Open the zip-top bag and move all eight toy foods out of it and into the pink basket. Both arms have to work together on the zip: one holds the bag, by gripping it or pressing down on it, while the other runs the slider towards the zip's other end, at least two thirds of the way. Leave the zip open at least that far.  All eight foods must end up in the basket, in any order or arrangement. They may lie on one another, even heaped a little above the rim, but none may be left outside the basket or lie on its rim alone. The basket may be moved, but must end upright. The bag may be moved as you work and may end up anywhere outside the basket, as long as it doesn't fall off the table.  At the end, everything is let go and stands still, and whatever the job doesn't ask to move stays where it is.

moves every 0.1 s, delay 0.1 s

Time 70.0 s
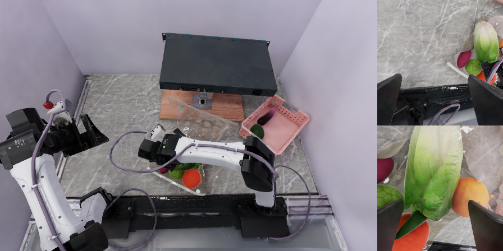C560 R501690328510580560566450556087 L427652322526572564589456513088

R499498500
R499499500
R499500501501500503500
R500502501502501506500
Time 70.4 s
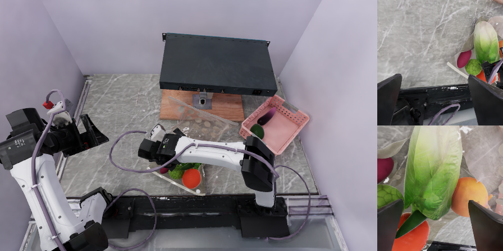C560 R501689328510580560566450556087 L427652322526572564589456513088

R500503502504501509500
R502503502505502511500
R500499503507502514500
R497497504508502515500
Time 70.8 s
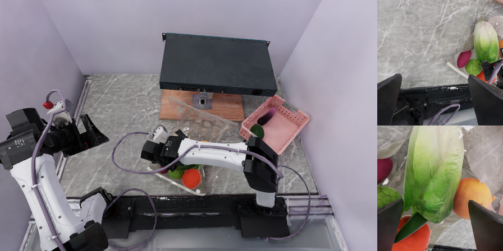C560 R502691328507579561568451555087 L427652322526572564589456513088

R496498505508502516500
R495500505507502515500
R495501505507502515500
R494501505507502515500
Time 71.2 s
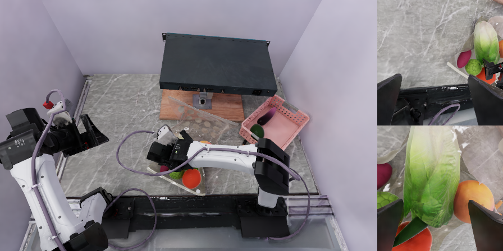C560 R502691329501576565573455551087 L427652322526572564589456513088

R494501505507502515500
R494501506507502515500
R493508511505501512500
R493516516504501510500
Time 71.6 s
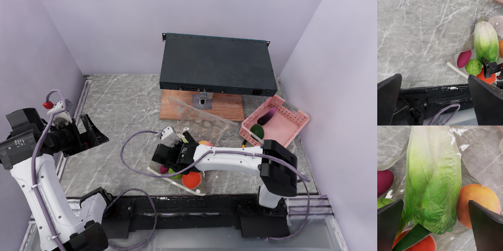C560 R502693330494571570578460548087 L427652322526572564589456513088

R492519521503501507500
R493522523502500505500
R493523522
R494526519
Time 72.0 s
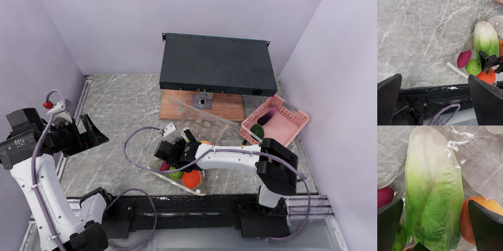C560 R501696335491569572582464544087 L427652322526572564589456513088

R495521511
R495516505498497501500
R496512500498497501460
R497511499498497500460
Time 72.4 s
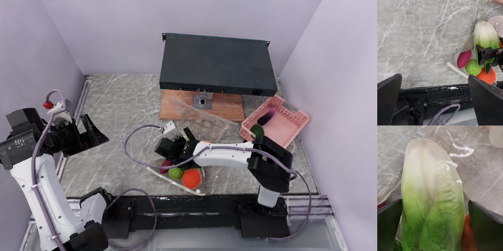C560 R500700340491567574583464543083 L427652322526572564589456513088

R499511498497497500460
R502517493494497498460
R504519492494497498460
R506522491493497496460
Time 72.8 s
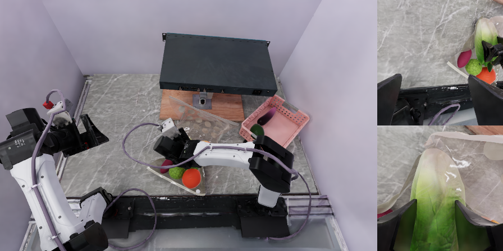C560 R497696342488563577584465542046 L427652322526572564589456513088

R509524491492497495460
R510531488490497493480
R510531488490497494483
R510530488490497494484
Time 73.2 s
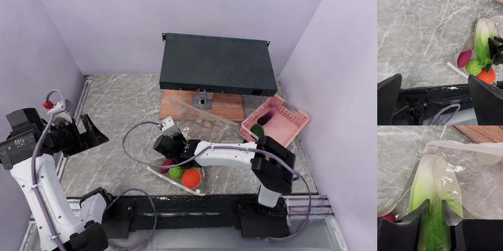C560 R497694343487561578584465541015 L427652322526572564589456513088

R510530488490497494486
R510530488490497494486
R510530488490498494487
R510530488490498494490
R510530488490498494490
R510530488490498494490
R510530488490498494490
R510530488490498494490
R510530488490498494490
R510530488490498493490
R510530488490497493490
R510530488490498494490
R510530488490498494490
R510530488490498494490
R510530488490498494490
R510530488490498494490
R500500500500500500490
hold
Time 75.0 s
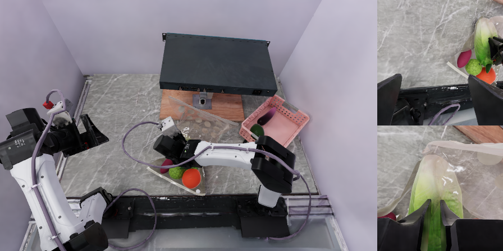C560 R497694343487561578584465541012 L427652322526572564589456513088

hold
R503505498498499499494
R504506497
R504506497
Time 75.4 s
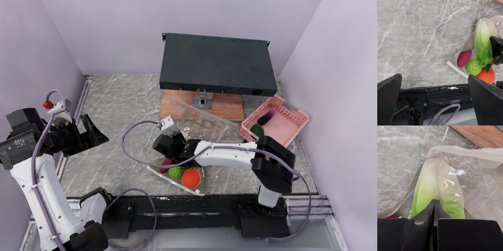C560 R496693343486560579585467541000 L427652322526572564589456513088

R503504498
R501501500500500499500
R500500500
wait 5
R502496496499496499500
R504491493499492499500
R506490488498486498500
R508488483497482497500
R508488482496479497500
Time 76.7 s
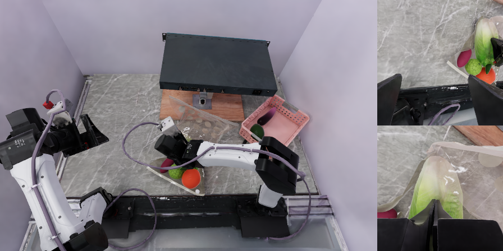C560 R497693341482561577582466546000 L427652322526572564589456513088

R506488482497478498500
R505488484497477498500
R503487485498477499500
R502488487498476499514
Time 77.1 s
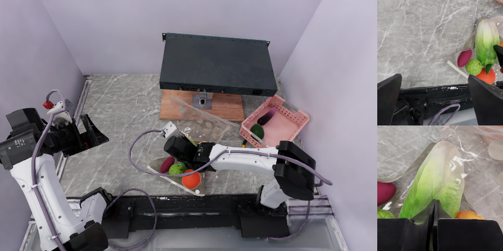C560 R501692336471567568569465563000 L427652322526572564589456513088

R501488488498475500507
R500488489498475500509
R499488490498474501500
R498489491499474501509
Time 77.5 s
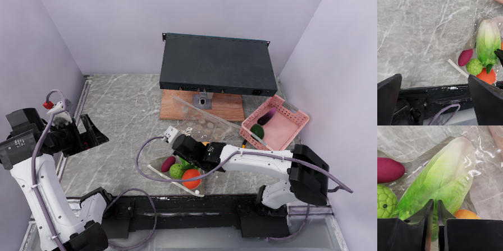C560 R503692332461571559555467577006 L427652322526572564589456513088

R498489491499473501507
R497489492499473500511
R497489492499472500507
R498489492499472500512
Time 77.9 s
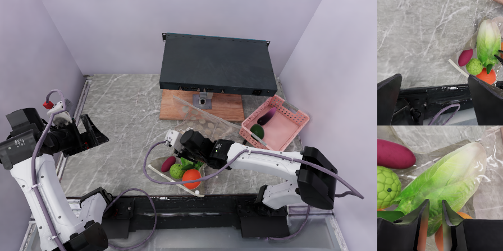C560 R504692330450575543533471590019 L427652322526572564589456513088

R498488492499471500508
R499487491499471500510
R499486491499470500505
R500483489499470501500
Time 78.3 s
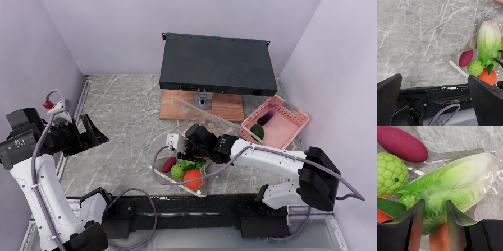C560 R504692328443578526510475596031 L427652322526572564589456513088

R500481488499469501500
R496475485499468504500
R492469484500466506500
R492470482500468507500
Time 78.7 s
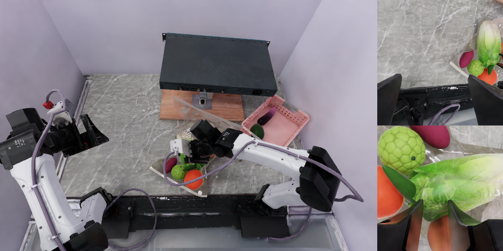C560 R510693323445583505484483597032 L427652322526572564589456513088

R494474480500470507500
R493481482501475507500
R491486486501480507500
R487485494503486509500
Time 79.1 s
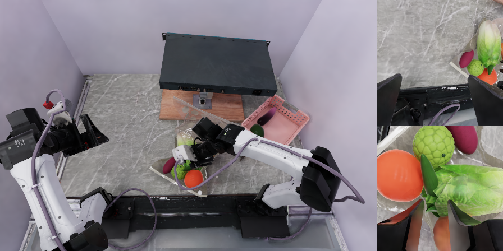C560 R512691317447584489463489592032 L427652322526572564589456513088

R485484499504491509500
R483483503504494510500
R483483504504495509500
R483483505504496509500
